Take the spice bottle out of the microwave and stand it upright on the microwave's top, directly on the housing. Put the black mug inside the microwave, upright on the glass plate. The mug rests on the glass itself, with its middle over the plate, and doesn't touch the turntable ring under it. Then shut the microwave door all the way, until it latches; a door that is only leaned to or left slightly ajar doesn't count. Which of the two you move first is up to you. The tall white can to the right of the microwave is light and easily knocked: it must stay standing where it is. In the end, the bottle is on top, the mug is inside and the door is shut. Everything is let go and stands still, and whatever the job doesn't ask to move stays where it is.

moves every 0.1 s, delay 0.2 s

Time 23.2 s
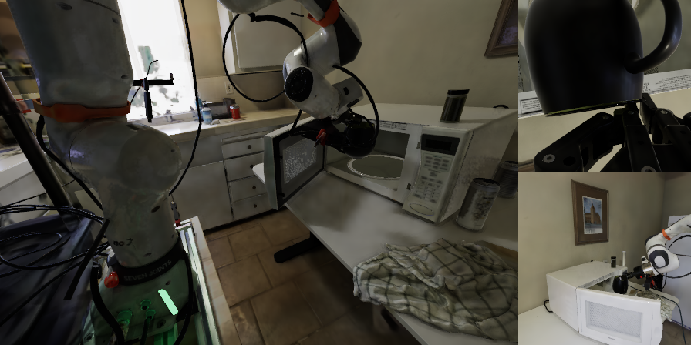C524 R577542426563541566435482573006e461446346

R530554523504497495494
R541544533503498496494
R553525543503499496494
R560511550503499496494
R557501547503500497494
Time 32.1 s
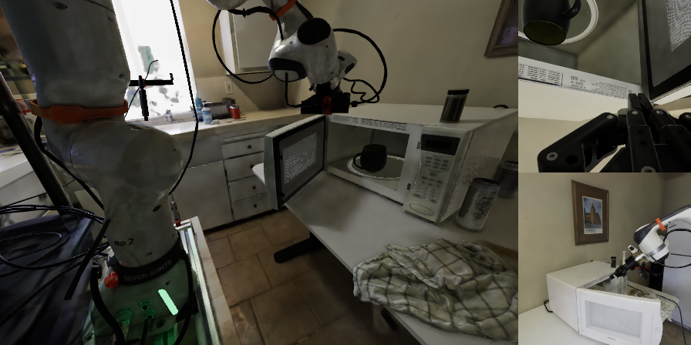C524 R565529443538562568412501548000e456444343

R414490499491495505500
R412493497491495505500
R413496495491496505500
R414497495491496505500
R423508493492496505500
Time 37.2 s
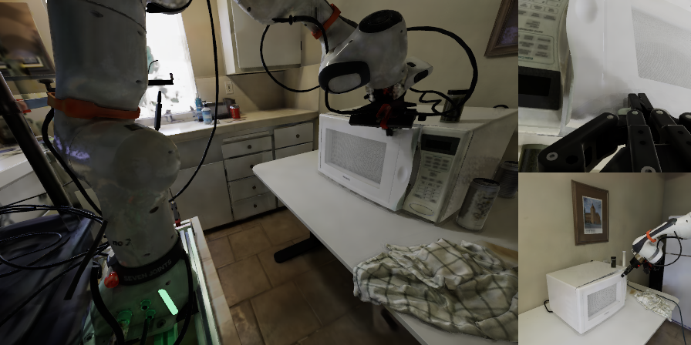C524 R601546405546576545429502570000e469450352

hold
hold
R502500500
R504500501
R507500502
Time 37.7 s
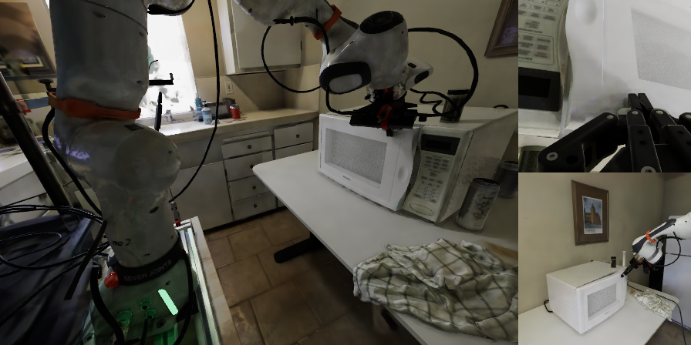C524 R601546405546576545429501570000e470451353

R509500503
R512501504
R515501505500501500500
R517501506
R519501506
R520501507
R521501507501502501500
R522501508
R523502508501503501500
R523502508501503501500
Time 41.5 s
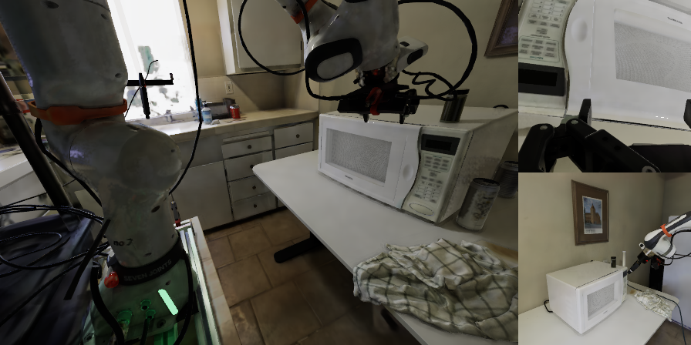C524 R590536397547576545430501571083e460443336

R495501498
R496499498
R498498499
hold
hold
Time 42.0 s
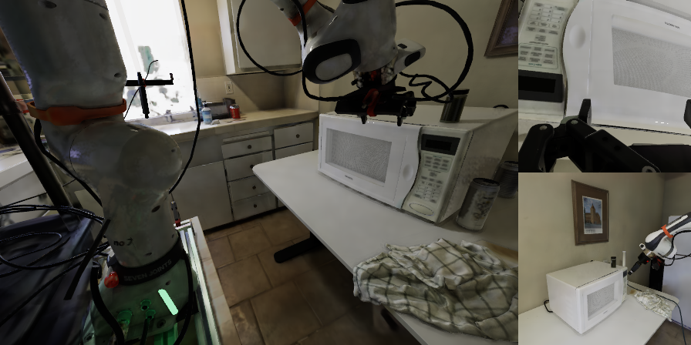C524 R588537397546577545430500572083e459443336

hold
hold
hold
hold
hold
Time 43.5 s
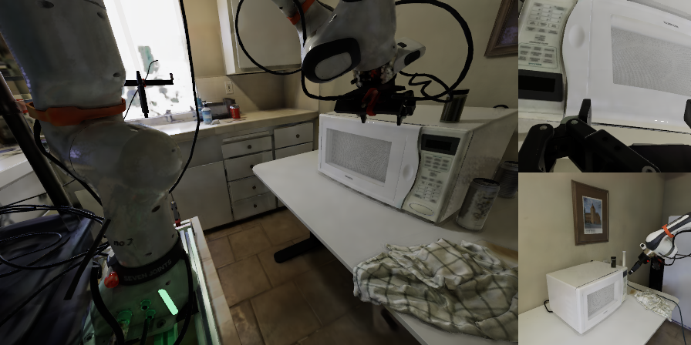C524 R588536397546577545430500572083e459443335

done
